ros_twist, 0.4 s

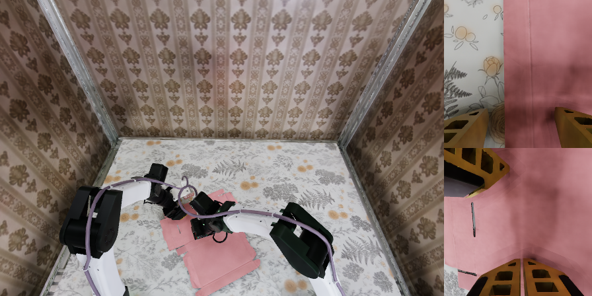R 269 107 16, 15 45 -88, 43 -83 -35, 0. L 363 181 15, 16 -46 -87, -89 -46 7, 56. Camera -81 7 856, 67 2 -74, 3 -100 0

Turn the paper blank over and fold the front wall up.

right_twist: {linear: {x: 0.000, y: 0.000, z: 0.000}, angular: {x: 0.00, y: 0.00, z: 0.00}}
right_gripper: {position: 0.000}
left_twist: {linear: {x: 0.000, y: 0.000, z: 0.000}, angular: {x: 0.00, y: 0.00, z: 0.00}}
left_gripper: {position: 0.056}
